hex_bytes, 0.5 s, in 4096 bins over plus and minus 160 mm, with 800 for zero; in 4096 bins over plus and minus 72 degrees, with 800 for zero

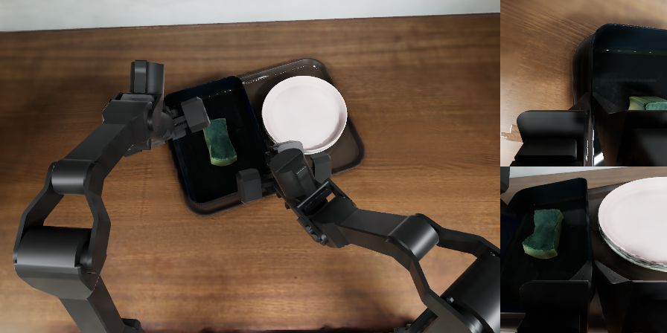R 27 746 294, -33 63 70, 94 17 29, 1. L -189 751 372, 3 92 38, 94 -15 30, 1. Camera 791, -2 93 36, 100 2 0

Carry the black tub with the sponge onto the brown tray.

8347F57FD7FF81780EBA28057F57FF801804808B81
